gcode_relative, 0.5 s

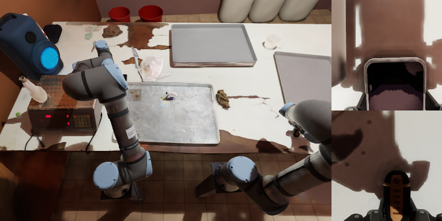R 246 -791 28, 17 -12 -98, 60 80 0, 34. L 726 388 5, 0 0 -100, 100 3 0, 77. Camera -147 48 1024, 50 -3 -87, -5 -100 0

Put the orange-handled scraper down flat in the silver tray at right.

T1 G91 G1 X0.3 Y0.1 Z1.6 A0.1 B0.1 C0.1 S0.0
T2 G91 G1 X0.3 Y0.1 Z0.1 A0.1 B-0.1 C0.0 S37.2
